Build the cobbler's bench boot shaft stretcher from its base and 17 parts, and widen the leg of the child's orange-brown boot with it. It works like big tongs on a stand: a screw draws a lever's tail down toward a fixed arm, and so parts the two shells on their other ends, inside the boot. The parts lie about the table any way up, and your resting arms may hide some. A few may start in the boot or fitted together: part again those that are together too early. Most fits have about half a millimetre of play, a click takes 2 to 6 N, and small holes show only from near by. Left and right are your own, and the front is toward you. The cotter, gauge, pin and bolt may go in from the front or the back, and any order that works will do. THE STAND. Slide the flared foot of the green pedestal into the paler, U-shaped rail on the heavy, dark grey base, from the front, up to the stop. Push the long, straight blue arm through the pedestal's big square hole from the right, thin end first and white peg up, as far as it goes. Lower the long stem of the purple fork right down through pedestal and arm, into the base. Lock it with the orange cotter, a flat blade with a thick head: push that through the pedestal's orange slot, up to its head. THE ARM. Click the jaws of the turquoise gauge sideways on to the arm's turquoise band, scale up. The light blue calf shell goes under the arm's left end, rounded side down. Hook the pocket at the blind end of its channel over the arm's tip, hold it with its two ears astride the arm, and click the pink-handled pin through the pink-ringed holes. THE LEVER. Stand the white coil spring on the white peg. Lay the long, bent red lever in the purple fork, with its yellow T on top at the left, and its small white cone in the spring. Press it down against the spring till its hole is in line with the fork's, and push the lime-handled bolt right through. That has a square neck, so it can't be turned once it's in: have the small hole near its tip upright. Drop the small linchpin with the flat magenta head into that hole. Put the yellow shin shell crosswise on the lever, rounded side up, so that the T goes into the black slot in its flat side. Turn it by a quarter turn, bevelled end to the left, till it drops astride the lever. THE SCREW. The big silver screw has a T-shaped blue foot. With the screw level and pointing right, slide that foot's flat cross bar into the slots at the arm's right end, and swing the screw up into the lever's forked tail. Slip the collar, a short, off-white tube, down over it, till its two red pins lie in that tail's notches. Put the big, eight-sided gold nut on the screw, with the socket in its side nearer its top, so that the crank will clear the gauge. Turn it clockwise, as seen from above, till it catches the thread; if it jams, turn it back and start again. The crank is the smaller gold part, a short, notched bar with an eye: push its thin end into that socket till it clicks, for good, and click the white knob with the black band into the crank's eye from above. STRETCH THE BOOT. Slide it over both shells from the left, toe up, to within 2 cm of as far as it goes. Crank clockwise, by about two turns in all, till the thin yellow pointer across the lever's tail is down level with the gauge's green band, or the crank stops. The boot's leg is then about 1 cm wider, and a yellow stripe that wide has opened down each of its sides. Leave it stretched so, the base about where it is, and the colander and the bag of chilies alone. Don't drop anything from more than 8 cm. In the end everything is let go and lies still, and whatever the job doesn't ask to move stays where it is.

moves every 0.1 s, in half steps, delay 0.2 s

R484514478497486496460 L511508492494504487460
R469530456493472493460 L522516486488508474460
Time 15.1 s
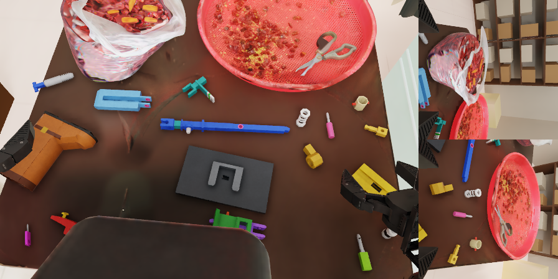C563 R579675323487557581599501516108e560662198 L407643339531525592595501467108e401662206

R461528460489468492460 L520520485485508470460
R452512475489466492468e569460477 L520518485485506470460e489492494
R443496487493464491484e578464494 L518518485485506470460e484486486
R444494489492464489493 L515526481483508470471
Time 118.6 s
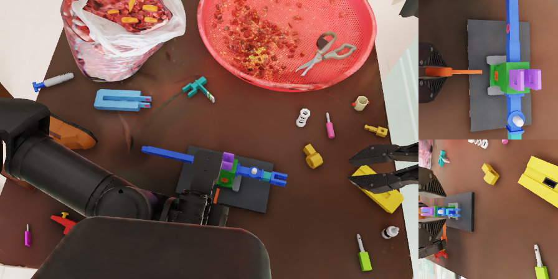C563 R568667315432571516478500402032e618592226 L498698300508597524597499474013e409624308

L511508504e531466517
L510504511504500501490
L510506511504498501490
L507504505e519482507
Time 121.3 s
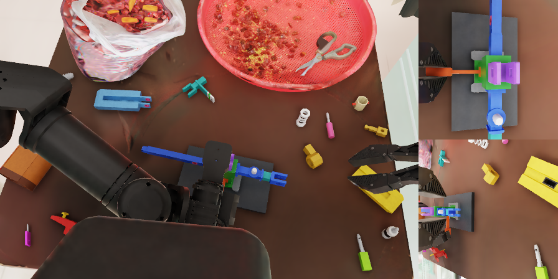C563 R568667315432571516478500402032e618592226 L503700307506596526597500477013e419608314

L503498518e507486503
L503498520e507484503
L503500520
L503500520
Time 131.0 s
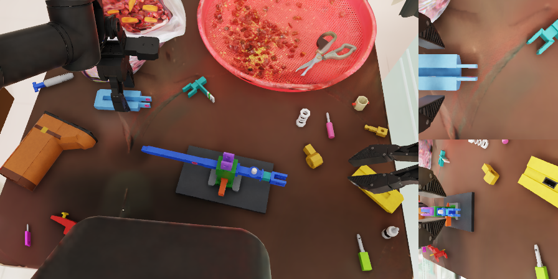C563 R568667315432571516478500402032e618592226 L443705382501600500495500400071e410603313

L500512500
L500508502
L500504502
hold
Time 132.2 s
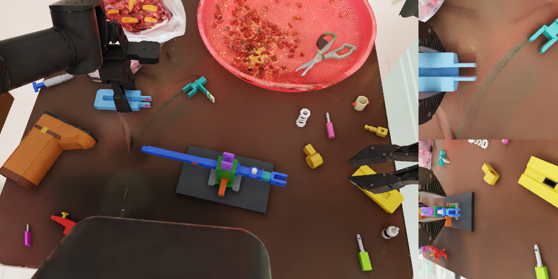C563 R568667315432571516478500402032e618592226 L443708382500600501495501400056e411605313

L503460491501504504490
L508420487503508508490
L518422475508516515490
L526452457510524523490
L527480437508528527490
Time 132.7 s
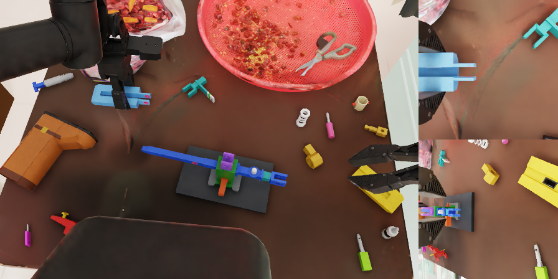C563 R568667315432571516478500402032e618592226 L444699379496600502491502400056e409598313

L524488435508528527490
L519500430503522522490e506484499
L513508429502516514490e498496498
L513514429502512510490
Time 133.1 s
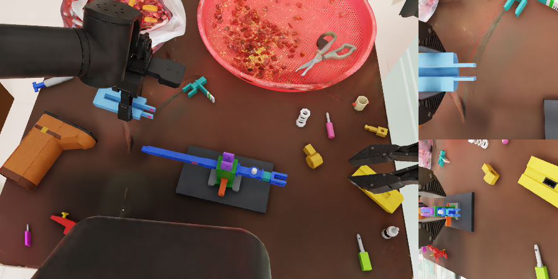C563 R568667315432571516478500402032e618592226 L448694368479597511473505404056e410588312

L513512431496504501490
L515514431493496491490
L511514431492492487490
L530512433492492487490
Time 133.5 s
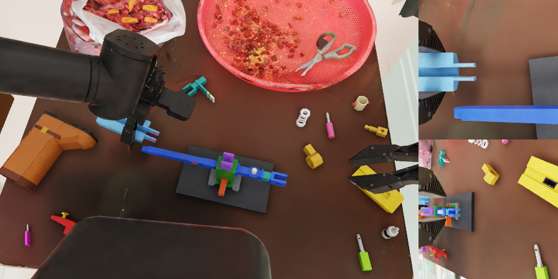C563 R568667315432571516478500402032e618592226 L451697354476596511468503405056e409588312

L546506442492490487490
L547502452492492487490
L525502476497496492490e489524498
L524500488e505520503
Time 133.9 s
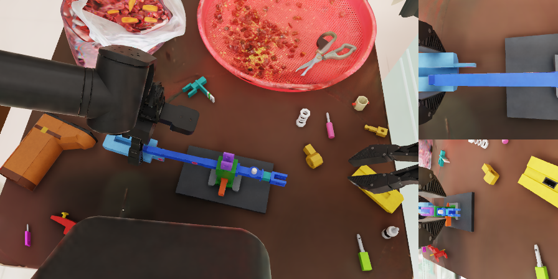C563 R568667315432571516478500402032e618592226 L457699341484599505475500403056e406592312

L534502487
L539500490
L527500494
L522500497
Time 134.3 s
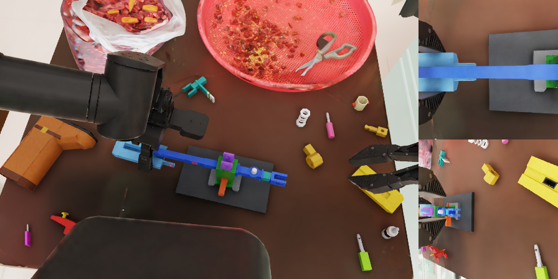C563 R568667315432571516478500402032e618592226 L463699338486599504476500403056e407596312

L518500497
L514500498
L514500498
L514500498
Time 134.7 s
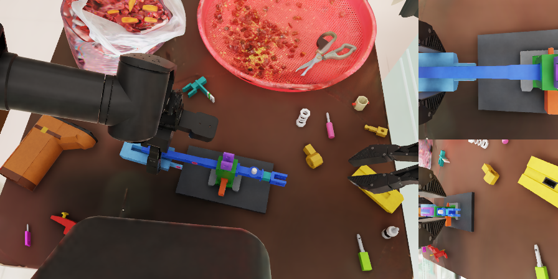C563 R568667315432571516478500402032e618592226 L467699337486599504476500403056e411597313

L514500498
L510500498
L506500499
Le504490501
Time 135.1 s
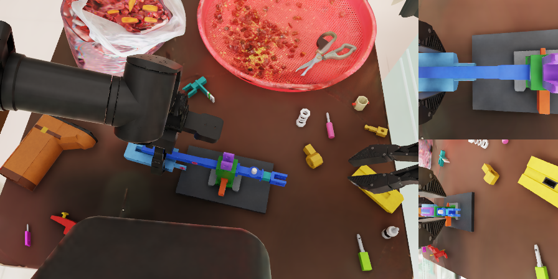C563 R568667315432571516478500402032e618592226 L469699336486599504476500403056e413597314

Le504490499
L499496504
hold
hold
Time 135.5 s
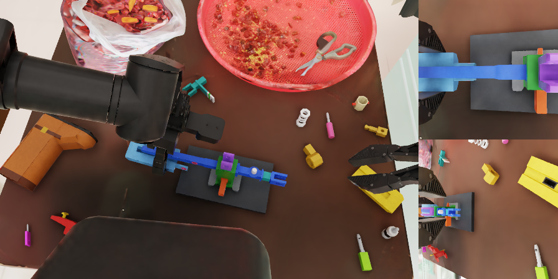C563 R568667315432571516478500402032e618592226 L470699336486599504476500403056e414597314

hold
hold
hold
hold
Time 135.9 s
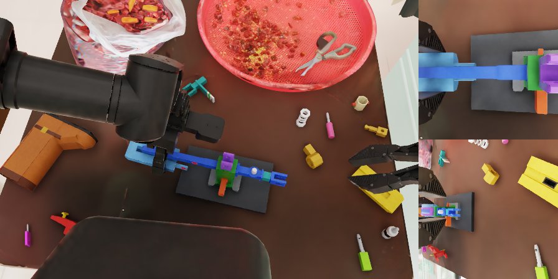C563 R568667315432571516478500402032e618592226 L470699336486599504476500403056e414596314

L506500499
L512500498
L514500498
L515502496500500498490
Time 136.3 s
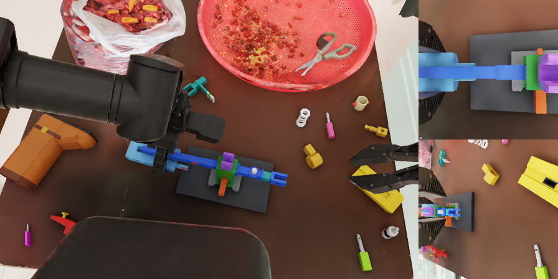C563 R568667315432571516478500402032e618592226 L471699336486599504476500403056e414596314

L510502496
L504500497
hold
hold
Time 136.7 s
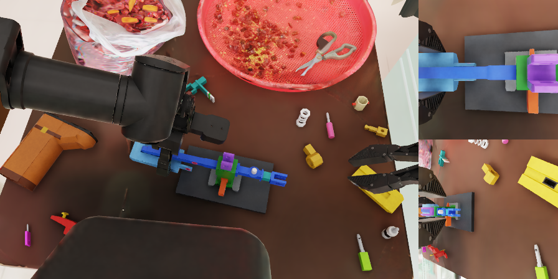C563 R568667315432571516478500402032e618592226 L473699335487599504476500403056e415597314

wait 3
L500496498
L502490498
L502486500
L502484502
L502484500
L502484500
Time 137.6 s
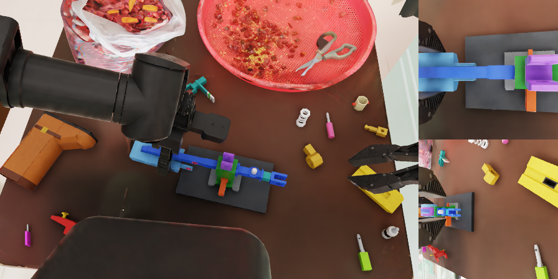C563 R568667315432571516478500402032e618592226 L473698335487599503476500403056e415596314

L500486500e502478500
L506490499500500498490e502480500
L511494502501500496490
L512498500
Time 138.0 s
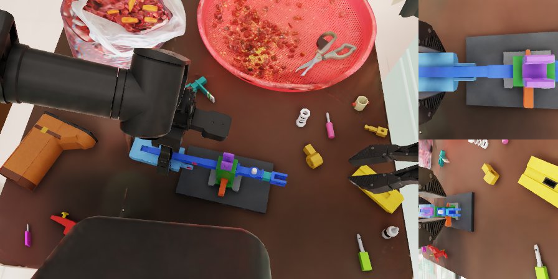C563 R568667315432571516478500402032e618592226 L474695335487599503476500403056e416594314

L512498498499500496490
L510498496
L506496499497500494490
L502494500496500490490
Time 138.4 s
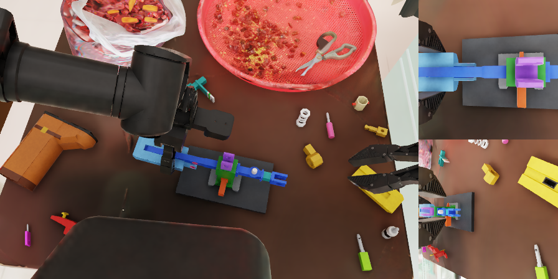C563 R568667315432571516478500402032e618592226 L476694334490599503476501403056e415593314

L498492502498500490490
L500492502498500490490
L502492502498500490490
L500492502498500490490
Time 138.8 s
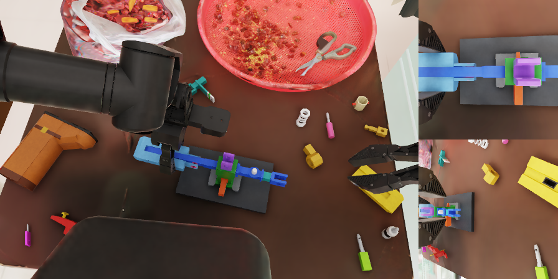C563 R568667315432571516478500402032e618592226 L477693334496600501476500403056e412593313

L502494500
hold
hold
hold
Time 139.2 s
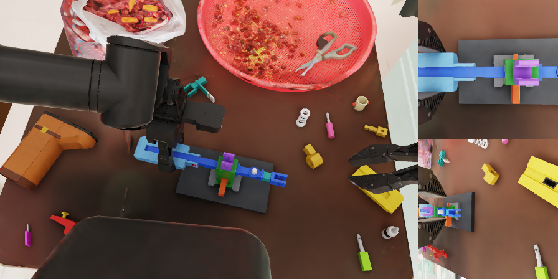C563 R568667315432571516478500402032e618592226 L477692334501600500476500403056e408593312

hold
R506504525495516497511
R510506551491530491511
R504504552491532491509
R501506544493530493500
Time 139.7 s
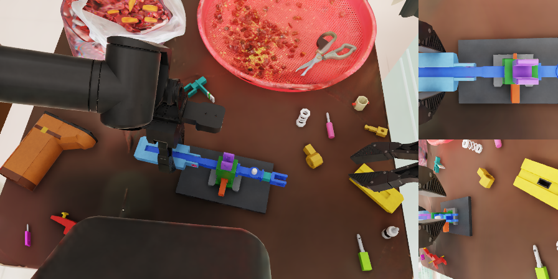C563 R570668318435573519469498405037e618592227 L477692334501600500476500403056e408593312

R502512536491532491500
R499514535489532492500
R497512535491530491500
R499512535491530491500
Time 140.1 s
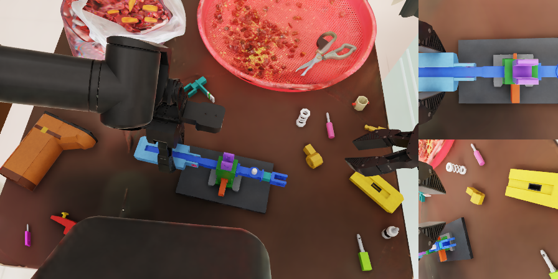C563 R572671327446579528446494416043e618595232 L477692334501600500476500403056e408593312

R499512533491532491500
R501514534491532491500
R501514532491532491500
R501514532491532491500
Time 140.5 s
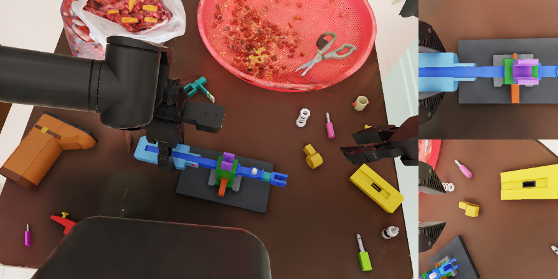C563 R573675333460585533427492433043e618599240 L477692334501600500476500403056e408593312

R501514534491532493500
R502514536491532493500
R503518534489532492500
R501520534489532494500
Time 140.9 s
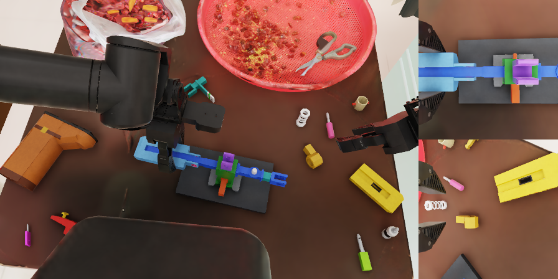C563 R574679340475590535412493454043e615604251 L477692334501600500476500403056e408593312

R502522536489534494500
R506526536489534492500
R505540542489532492500
R505546544489530494500
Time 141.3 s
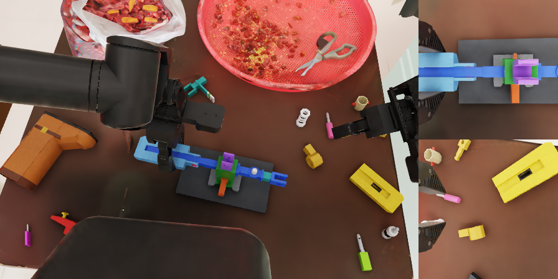C563 R576683346490594532403497478043e609609262 L477692334501600500476500403056e408593312

R500532526493520497500
R501528518498510498500
R502532514498506498500
R498534511
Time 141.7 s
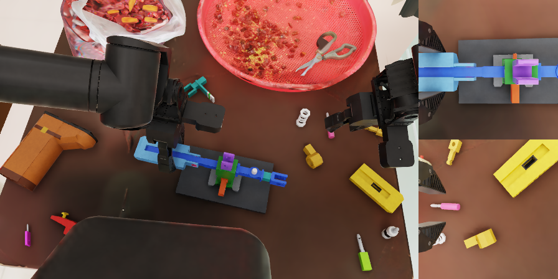C563 R577690354499596528400500495043e603612271 L477692334501600500476500403056e408593312

R498528511498502500500
R499522508
R499518504498502498500e495496509
R499516504e495494509
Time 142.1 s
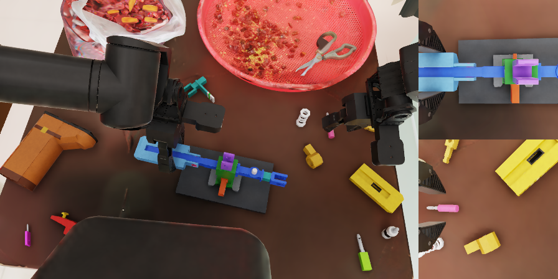C563 R577696356500596527400501498043e601614274 L477692334501600500476500403056e408593312

R499512506500502500500
R501512506
R501514504498502500500
R498512502
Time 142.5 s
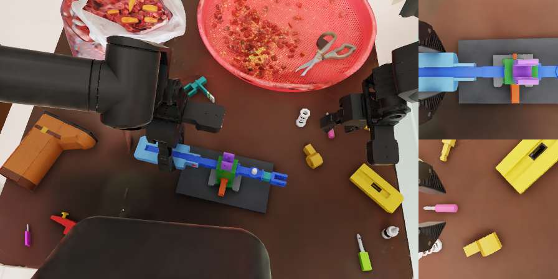C563 R578699357501596526400501499043e600614275 L477692334501600500476500403056e408593312

R496506503
hold
hold
hold
